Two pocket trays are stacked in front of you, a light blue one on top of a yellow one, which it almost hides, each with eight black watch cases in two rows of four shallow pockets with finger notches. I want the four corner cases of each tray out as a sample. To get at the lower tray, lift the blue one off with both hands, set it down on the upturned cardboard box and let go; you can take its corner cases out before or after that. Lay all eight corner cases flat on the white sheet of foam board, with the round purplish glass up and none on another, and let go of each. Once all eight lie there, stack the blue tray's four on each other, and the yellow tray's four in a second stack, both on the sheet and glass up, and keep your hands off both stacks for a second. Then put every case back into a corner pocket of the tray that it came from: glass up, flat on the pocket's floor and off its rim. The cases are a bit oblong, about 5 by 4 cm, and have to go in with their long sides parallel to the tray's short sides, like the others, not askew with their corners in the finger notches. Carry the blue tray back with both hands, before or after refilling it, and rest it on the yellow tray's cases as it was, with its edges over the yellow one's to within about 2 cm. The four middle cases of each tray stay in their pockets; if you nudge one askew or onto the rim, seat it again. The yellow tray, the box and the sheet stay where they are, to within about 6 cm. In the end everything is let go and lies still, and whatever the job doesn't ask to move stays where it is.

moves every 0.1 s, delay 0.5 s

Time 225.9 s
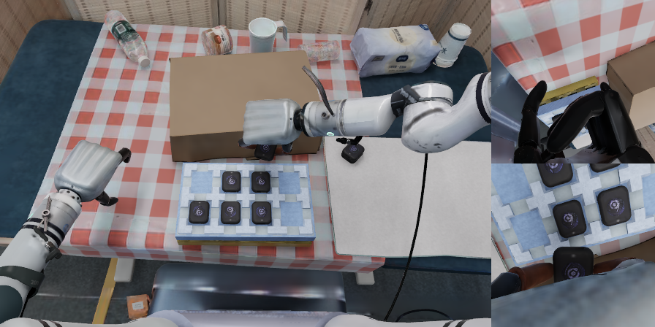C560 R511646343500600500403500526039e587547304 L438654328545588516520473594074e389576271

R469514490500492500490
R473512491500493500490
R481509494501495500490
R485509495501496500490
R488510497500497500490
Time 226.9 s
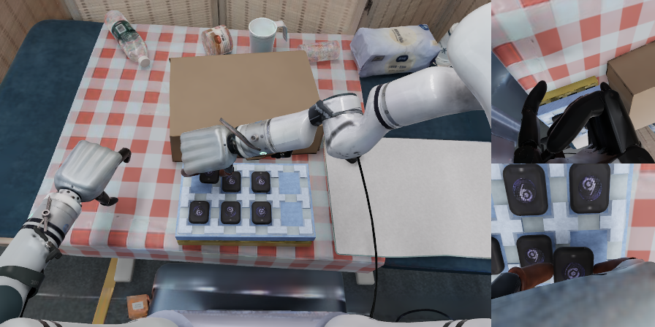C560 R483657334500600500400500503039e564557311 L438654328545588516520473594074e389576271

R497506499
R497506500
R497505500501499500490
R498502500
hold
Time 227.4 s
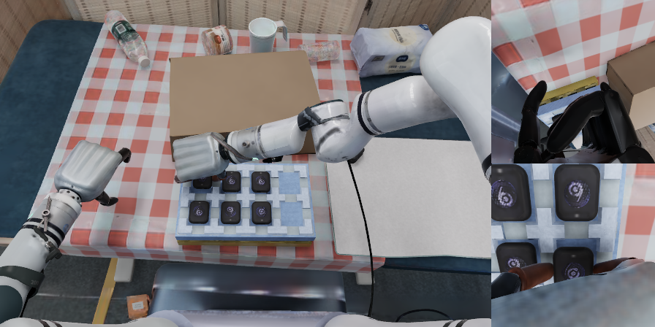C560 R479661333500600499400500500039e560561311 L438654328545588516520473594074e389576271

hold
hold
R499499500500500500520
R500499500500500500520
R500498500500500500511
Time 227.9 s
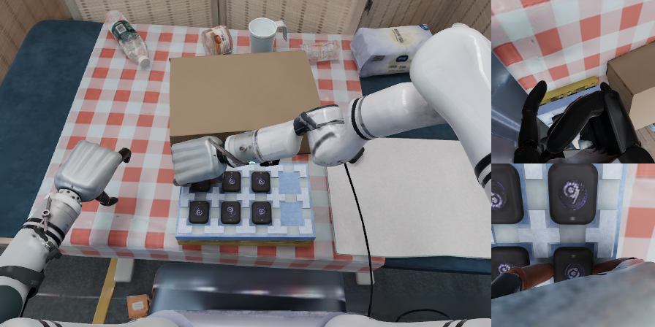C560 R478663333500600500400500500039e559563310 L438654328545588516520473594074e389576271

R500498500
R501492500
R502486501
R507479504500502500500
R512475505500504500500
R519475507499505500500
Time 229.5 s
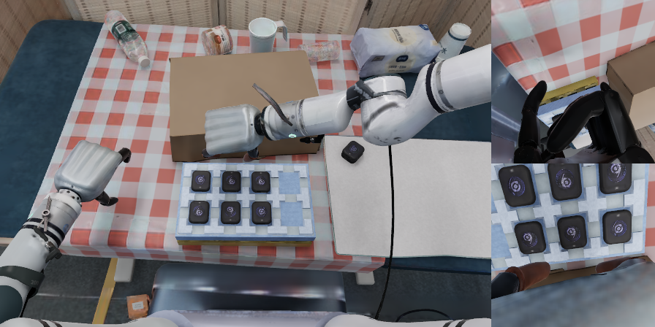C560 R497645339500600500401500514047e576546308 L438654328545588516520473594074e389576271

R534495511500508500500
R534498510500508500500
R533499511500508500500
R534500511500508500500
R534501512500509500500
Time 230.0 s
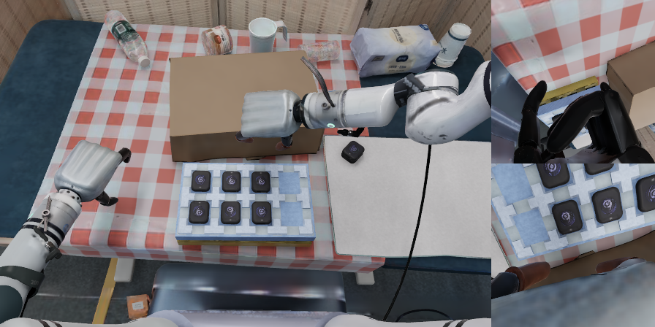C560 R513640344500600500404500528047e587542303 L438654328545588516520473594074e389576271

R535503512500509500500
R535504512500509500500
R534506512500508500500
R533507511500508500500
R533510511500508500500
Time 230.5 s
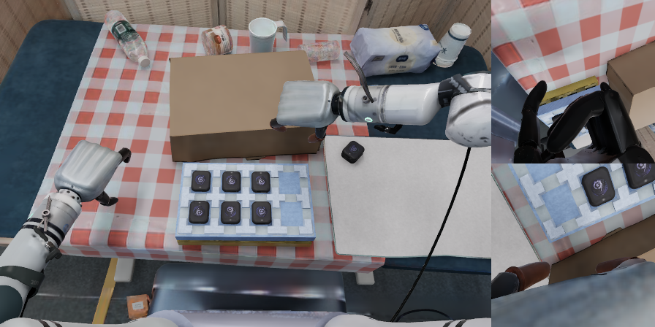C560 R530640349500600500409500541047e595539298 L438654328545588516520473594074e389576271

R532512511499508500500
R531516510499508500500
R529517509500507500500
R527521508500507500500
R525524508500506500500
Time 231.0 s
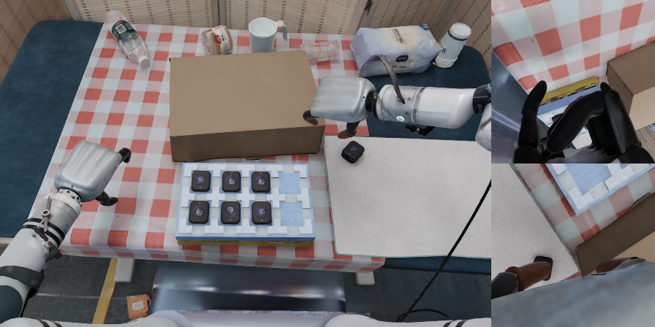C560 R547642355500600500416499554047e600541295 L438654328545588516520473594074e389576271

R520527506500505500500
R516526505500504500500
R510519502
R507516501
R504516501500501500500
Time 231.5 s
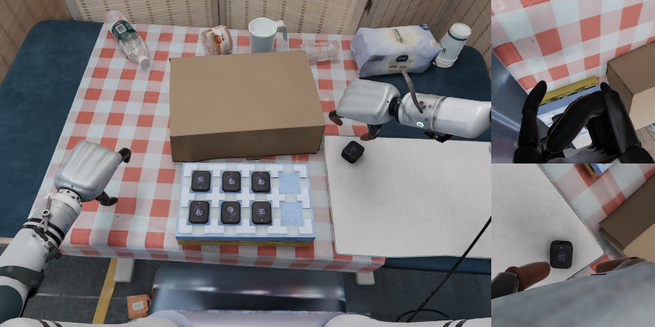C560 R562651359500600500423500564047e604548294 L438654328545588516520473594074e389576271

R503515500
R503512500
R503509501499501500500
R502508500
R501507500
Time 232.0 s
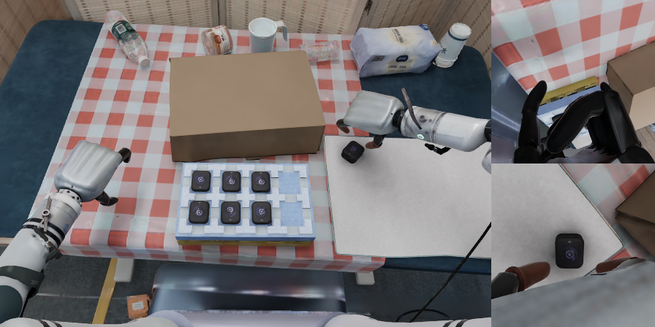C560 R568661361500600501426499568047e604558294 L438654328545588516520473594074e389576271

R500508499
R501508499
R501507499
R501504499
hold
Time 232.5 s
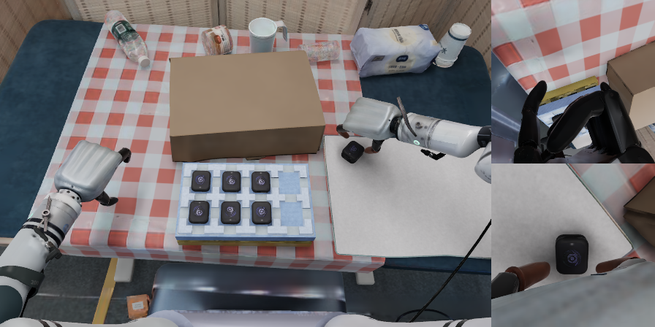C560 R569667362500600500427500568047e603563295 L438654328545588516520473594074e389576271

hold
hold
hold
R500504500
R500507500
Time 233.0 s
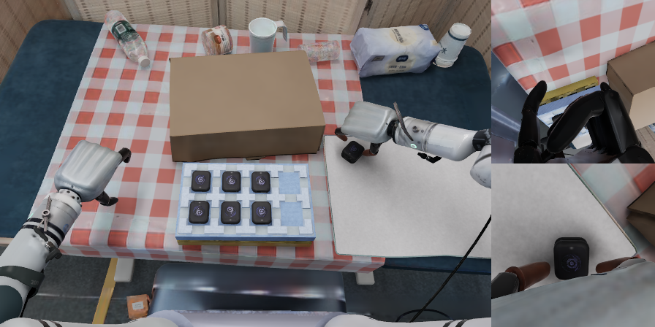C560 R569669361500600500427500568047e603566295 L438654328545588516520473594074e389576271

R500508499
R500507499
R500505500
R500505500
R500506500
R500505499500501500470
R500502500500501500470
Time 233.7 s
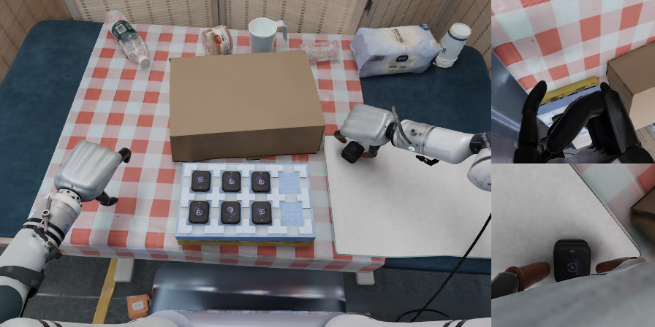C560 R569672361500600500427500569047e602568295 L438654328545588516520473594074e389576271

R500500500500501501485
R500500500500500500485
R500500500500500500486
hold
R498494499
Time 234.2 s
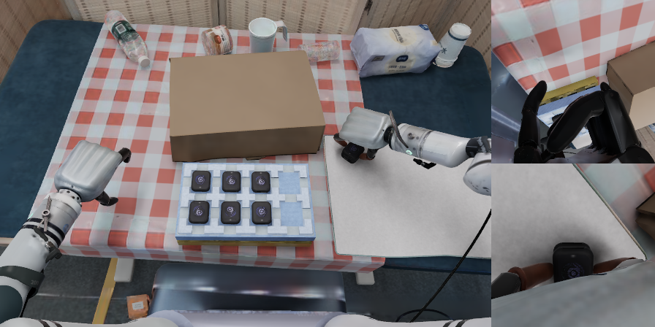C560 R569674361500600500427500569039e602570295 L438654328545588516520473594074e389576271

R497488497500499500490
R491482491500495501490
R486479486501492500490
R481481480501490500490
R478482477500489501490
R477484476500488500490
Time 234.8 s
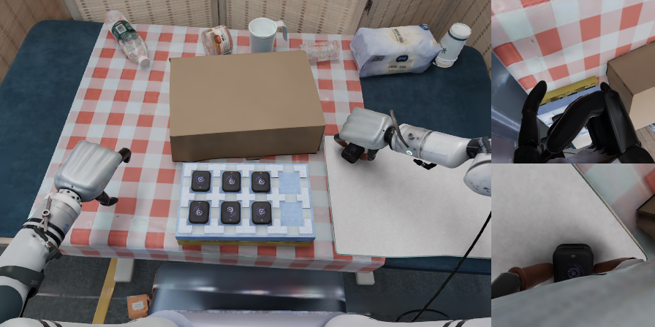C560 R569673360500600499428501569039e602569295 L438654328545588516520473594074e389576271

R478486475500488500490
R478489474500488500490
R478490474500488500490
R477491474500488500490
R477492474500487500490
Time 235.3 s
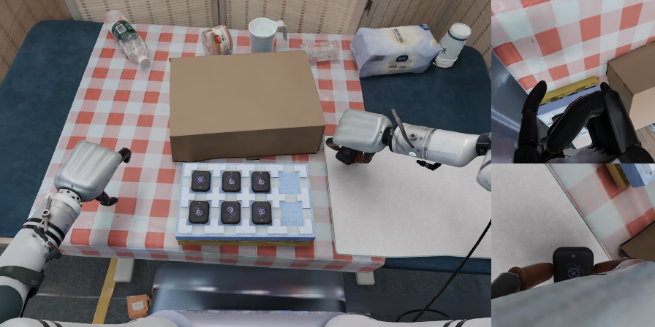C560 R560664352500600500418500557039e604560294 L438654328545588516520473594074e389576271

R477493473500487500490
R477494474500488500490
R476495473500488500490
R477497473500487500490
R478499473500488500490
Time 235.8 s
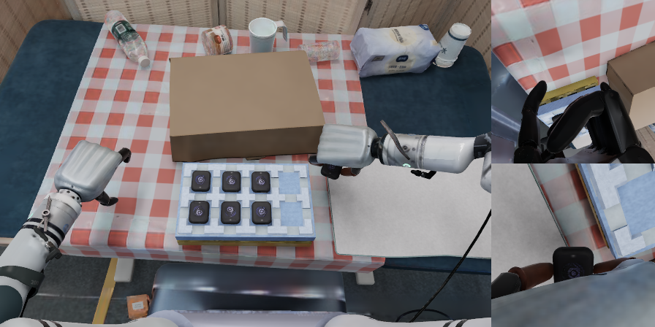C560 R549659339500600500408500538039e603553295 L438654328545588516520473594074e389576271

R480501476500489501490
R485501482500492501490
R488503487500494500490
R489505488500494500490
R490505489500495500490
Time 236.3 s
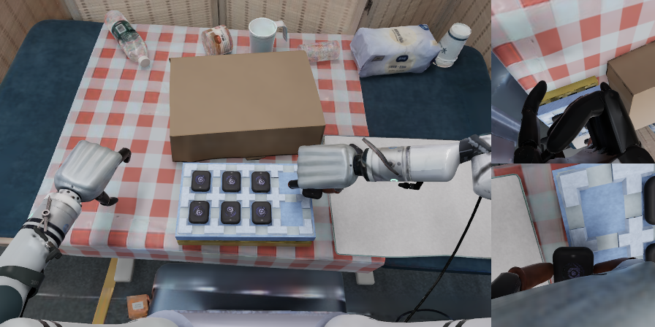C560 R537657326500600500401500517039e600551297 L438654328545588516520473594074e389576271

R492504492500496500490
R494503493500497500490
R495503495
R497505497500498500490
R497506497
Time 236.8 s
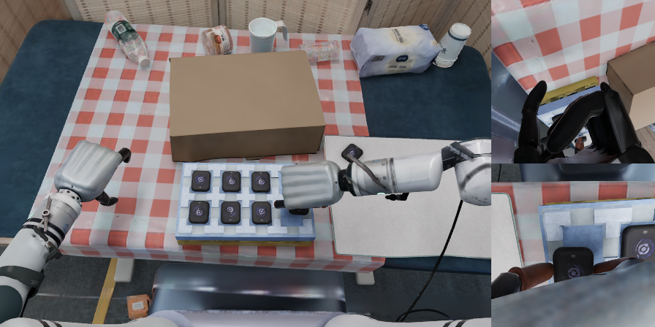C560 R529659318500600500400500504039e598552299 L438654328545588516520473594074e389576271

R498506498
R498505498
R499502500
hold
hold
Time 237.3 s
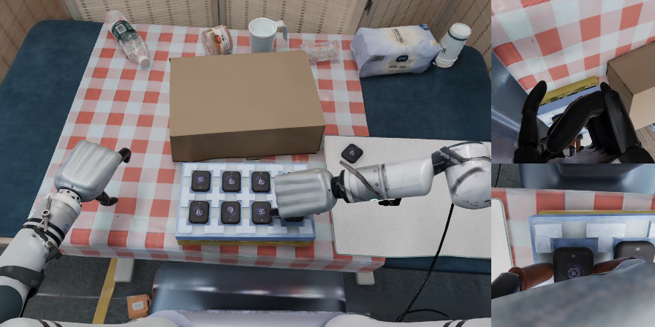C560 R527661316500600500400500500039e596555300 L438654328545588516520473594074e389576271

hold
R500499501500499501520
R500499501500499500520
R500500499500499500509
R500498499
R501492501
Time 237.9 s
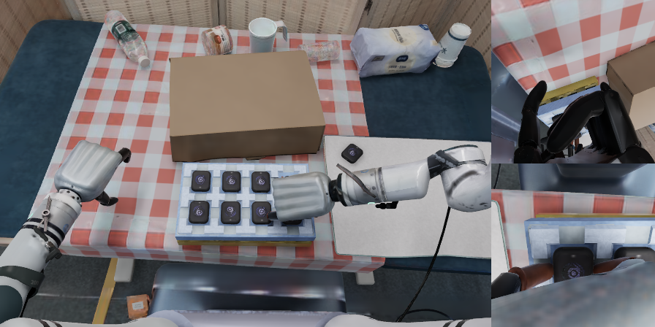C560 R526663315500600500400500500039e596556300 L438654328545588516520473594074e389576271

R503487502500501500500
R506480506500503500500
R509475511500505500500
R514476519501508500500
R517478522500509500500
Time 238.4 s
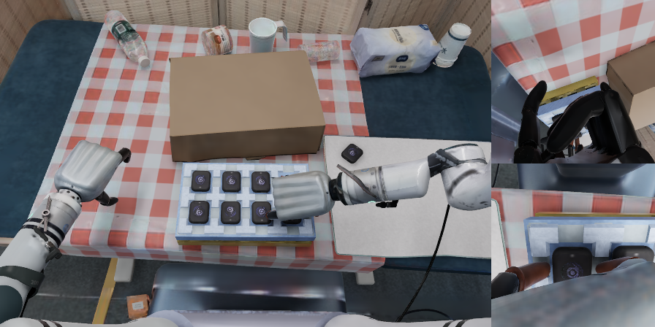C560 R526662315500600500400500499047e596555300 L438654328545588516520473594074e389576271

R521483524500511500500
R522486525501511500500
R523490525500512500500
R523492527500512500500
R524495528500512500500
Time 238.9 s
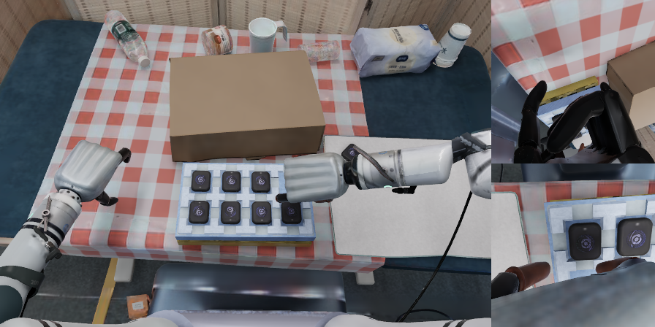C560 R531652320500600500400500508047e598546297 L438654328545588516520473594074e389576271

R524497528500512500500
R524500528500512500500
R524502528500512500500
R524505527500512500500
R523508526500512500500
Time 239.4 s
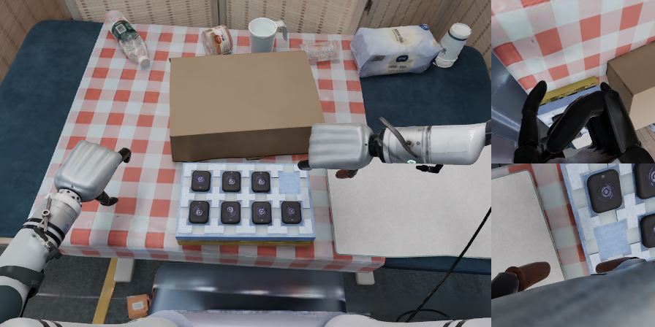C560 R543646333500600500404500529047e601541294 L438654328545588516520473594074e389576271

R522512525500511500500
R520514524500511500500
R519519522500510500500
R517522521500509500500
R514526517500508500500
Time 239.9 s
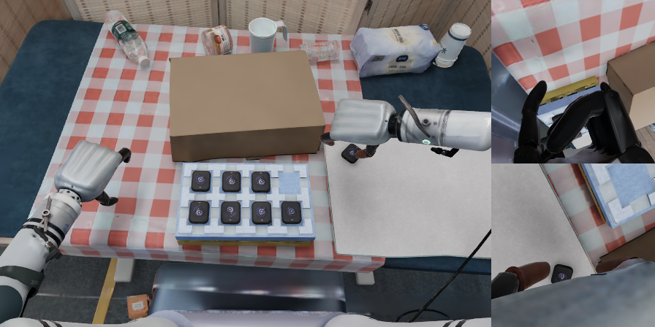C560 R555647346500600500413500549047e603543293 L438654328545588516520473594074e389576271

R510525513500506501500
R507518508500504501500
R504514506
R502514504
R501514502500501500500
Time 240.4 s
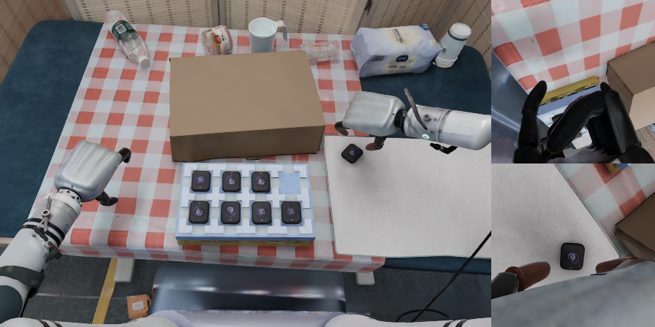C560 R566657357500600500423500564047e604552294 L438654328545588516520473594074e389576271

R502512501
R501509502
R501507502
R500507500
R500507500
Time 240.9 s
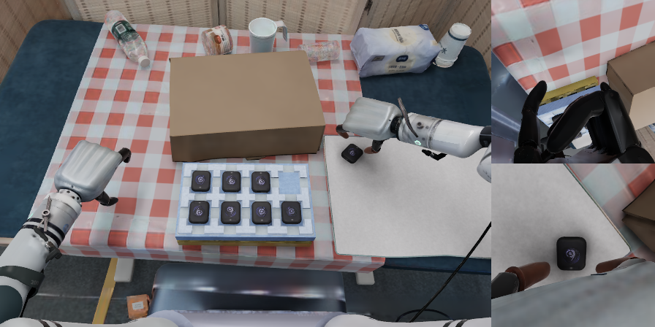C560 R569666361500600500426500568047e603562295 L438654328545588516520473594074e389576271

R500507500
R501506500
R500503500
hold
hold
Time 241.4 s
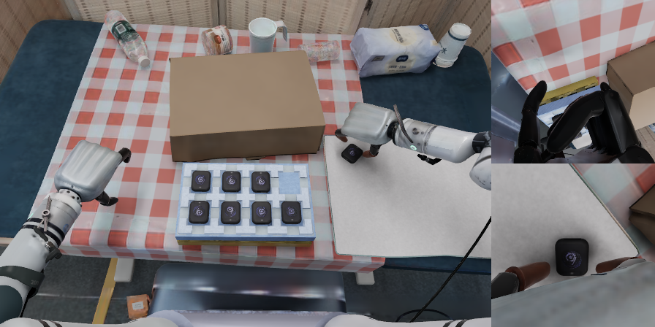C560 R569670361500600500427500568047e602566296 L438654328545588516520473594074e389576271

hold
R500504500
R500507500
R500508499
R500507499500501500500
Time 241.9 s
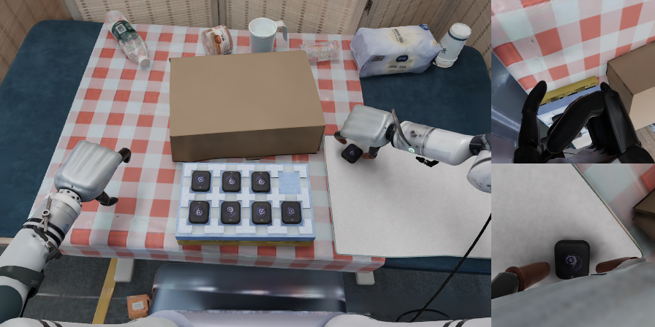C560 R569672361500600500427500568047e602569296 L438654328545588516520473594074e389576271

R500506500
R500505500
R500505501
R500504500500500500470
R500502500500500500470
R501501500500500500485
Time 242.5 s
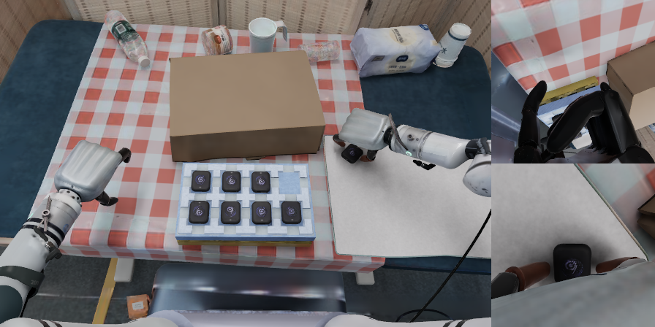C560 R569675361500600500427500568047e601571296 L438654328545588516520473594074e389576271

R500500500500500500485
R500500499500500500485
hold
hold
hold
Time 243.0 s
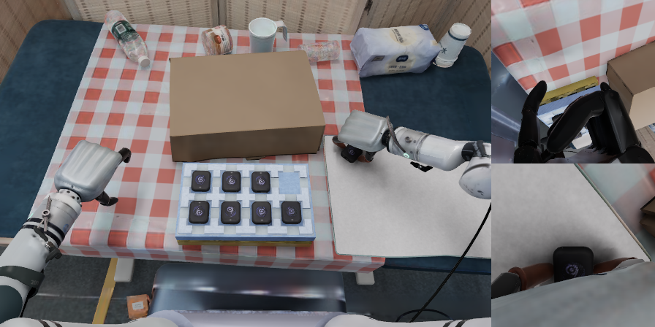C560 R569677361500600500428500569039e600573295 L438654328545588516520473594074e389576271

R500493500
R500486500
R498476501500499500490
R494469499500497500490
R490466496501495500490
R487467493501493500490
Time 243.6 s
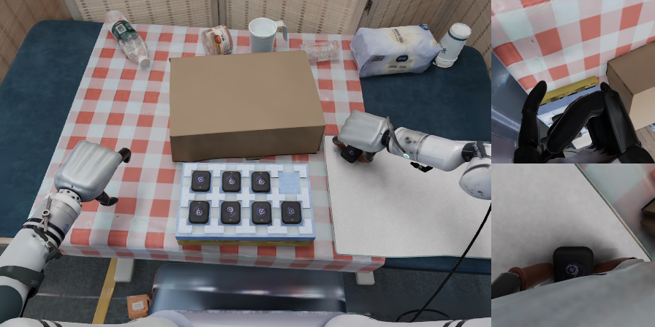C560 R569677361500600500427500569039e601572295 L438654328545588516520473594074e389576271

R482471489500491500490
R479473487500489500490
R476478484500488500490
R475482483501487500490
R472487481501485500490
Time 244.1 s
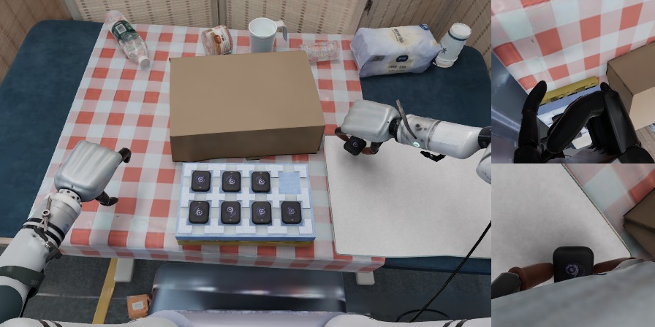C560 R567664359500600500424500565039e603560296 L438654328545588516520473594074e389576271

R471491481500484500490
R470495480500484500490
R471498480501484500490
R470503478500484500490
R470506479500485500490
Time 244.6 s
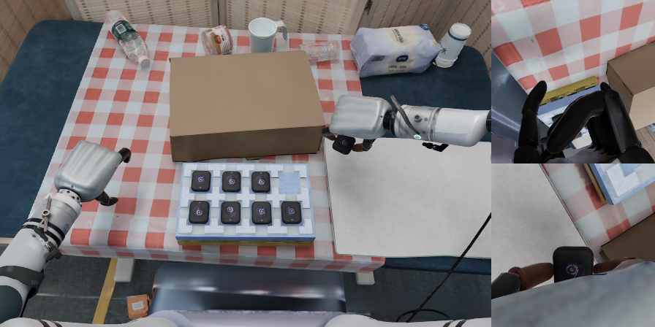C560 R555653352500600500413500549039e601549296 L438654328545588516520473594074e389576271

R471509481500486500490
R476511484500487500490
R483508489501491500490
R488509492501493500490
R489510493500494500490
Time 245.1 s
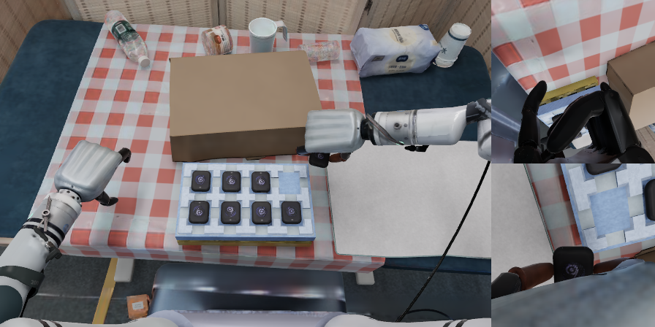C560 R540652342500600500403500523039e595548300 L438654328545588516520473594074e389576271

R489509494500495500490
R492507496500496500490
R494506497500496500490
R496506498
R497506499
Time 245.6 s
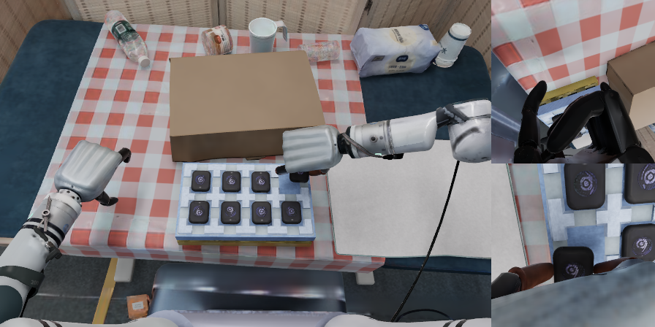C560 R530657335500600500400500506039e590552303 L438654328545588516520473594074e389576271

R498507499
R498507499501499499490
R498506500
R498503501
hold
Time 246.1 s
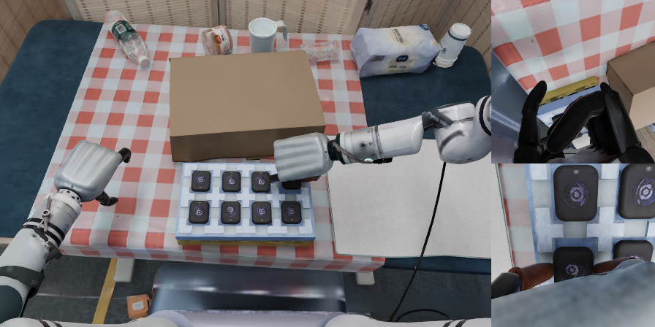C560 R527660333499600499400499501039e588556305 L438654328545588516520473594074e389576271

hold
hold
R499499501500499501520
R500499500500499501520
R500499499500500500509
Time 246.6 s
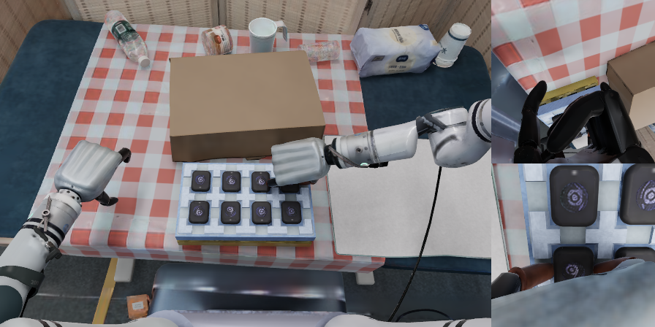C560 R527663333500600500400500500039e587558305 L438654328545588516520473594074e389576271

R501499499
R501493501
R502488501
R508482500500503500500
R513479499500505500500
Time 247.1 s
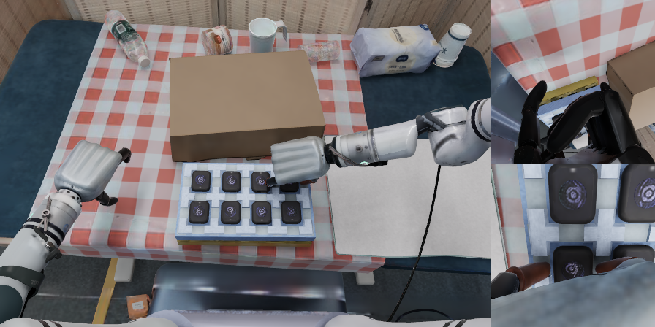C560 R526663333500600500400500499047e587558305 L438654328545588516520473594074e389576271

R521480500500507501500
R526483499500509501500
R530487498500510500500
R530489498499511500500
R530492499499511500500
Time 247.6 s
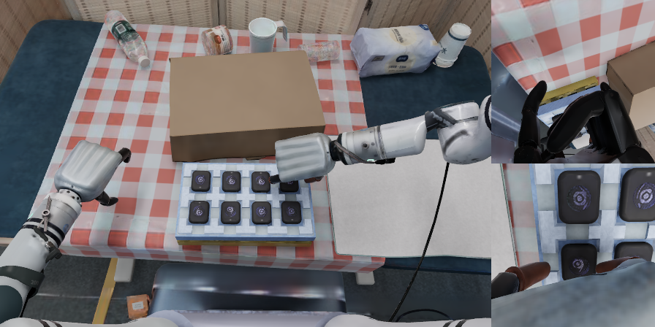C560 R529658333500600500400500502047e589553304 L438654328545588516520473594074e389576271

R527495499500509500500
R521498498500507500500
R516499499500506501500
R514499499500505501500
R513499499500504501500
